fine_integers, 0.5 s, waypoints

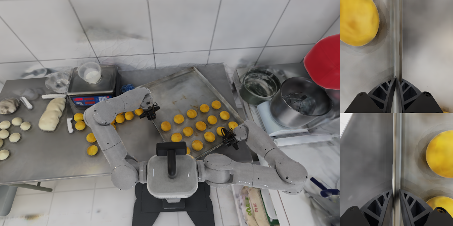R 237 -356 48, 4 26 -96, 87 46 16, 8. L 412 132 88, -6 -7 -100, -47 88 -3, 8. Camera -164 -6 1200, 49 1 -87, -3 -100 -2
23652,-35559,4810,-15366,-25961,-3776,777,41244,13177,8755,7482,-29697,809,819

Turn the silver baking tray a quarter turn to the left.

30496,-47940,7105,-12715,-31453,-725,0,31001,3821,10196,12359,-27887,1318,0
